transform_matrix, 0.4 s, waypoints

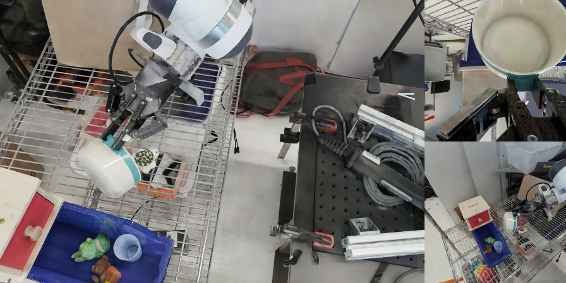R 709 79 175, 44 81 -38, -88 47 -1, 26. Camera 462 336 772, 10 -44 -89, -98 -22 0
matrix: -0.171 -0.880 0.442 0.709 -0.337 0.474 0.814 0.079 -0.926 -0.010 -0.378 0.175; gripper: 0.026

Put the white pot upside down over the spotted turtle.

matrix: -0.189 -0.867 0.461 0.709 -0.326 0.498 0.803 0.073 -0.926 0.002 -0.377 0.145; gripper: 0.000
